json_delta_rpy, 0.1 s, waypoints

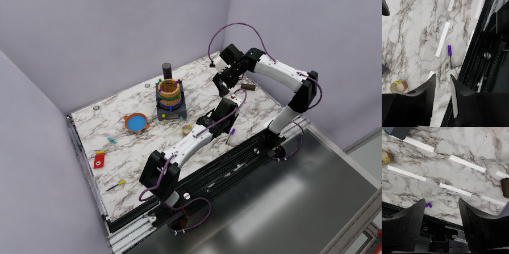R 306 -200 212, 44 18 -88, 41 -91 2, 68. L 144 -92 193, 29 -73 -62, -94 -35 -1, 28. Camera -183 311 940, 45 -29 -85, -54 -84 0

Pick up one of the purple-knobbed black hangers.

{"right": {"position": {"x": 1.5, "y": 0.1, "z": 1.3}, "rotation": {"roll": -0.1, "pitch": -0.4, "yaw": -0.1}}, "left": {"position": {"x": -5.3, "y": -22.2, "z": -53.6}, "rotation": {"roll": -1.7, "pitch": -0.6, "yaw": 2.1}}}
